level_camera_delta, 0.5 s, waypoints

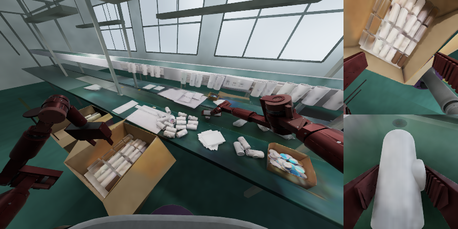R 379 630 807, 10 71 70, 99 0 -14, 49. L -400 467 340, 2 99 12, 100 -3 2, 92. Base. Camera 648, 0 61 79, 100 0 0

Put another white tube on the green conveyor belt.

R493499491500499501520 L500500500500500500500 B500500500
